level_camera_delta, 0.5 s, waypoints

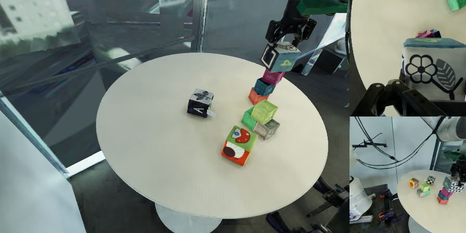R 377 299 621, 1 100 0, -99 1 -11, 73. Camera 523, 0 71 70, 100 0 0

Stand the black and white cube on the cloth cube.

R495451486499495501460
